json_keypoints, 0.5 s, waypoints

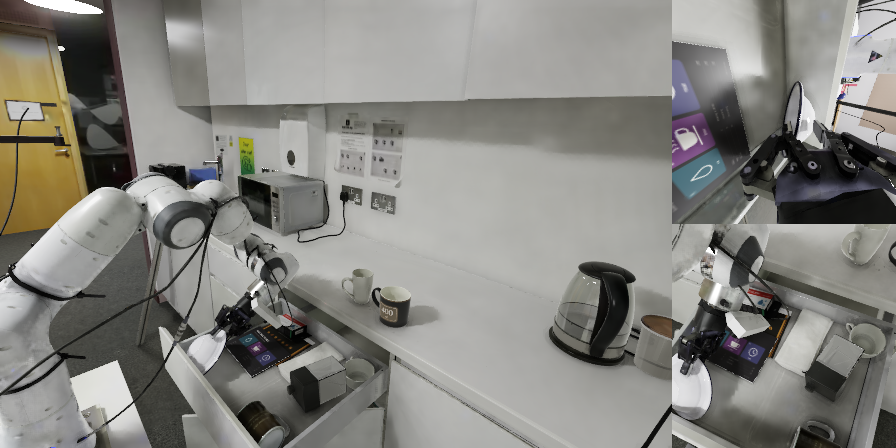R 412 118 -90, -79 10 -60, -61 0 79, 42. Camera 83 -775 578, 65 70 -30, 74 -67 2
{"arm": {"points": [506.7, 105.7, -17.1, 430.8, 118.0, -114.4, 392.9, 117.8, -64.9]}}

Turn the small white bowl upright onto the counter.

{"arm": {"points": [516.5, 103.0, -11.9, 441.6, 116.5, -109.7, 403.3, 115.6, -60.7]}}
